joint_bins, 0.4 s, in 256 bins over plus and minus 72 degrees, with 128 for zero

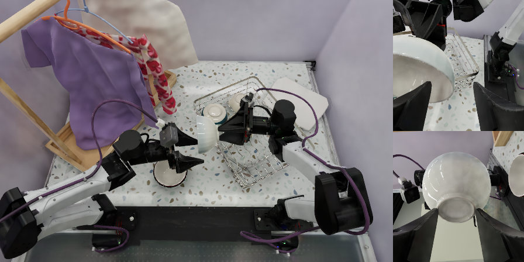R joints 12 73 32 34 -70 84, 223 -78 251, 13 99 -4, -2 -4 -100, 56. L joints -48 56 28 29 31 -4, 155 -8 256, 18 -98 1, -98 -18 6, 60. Camera -164 0 952, 48 0 -87, 0 -100 0

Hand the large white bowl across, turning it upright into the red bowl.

128 128 128 128 128 128 45 128 128 128 128 128 128 66
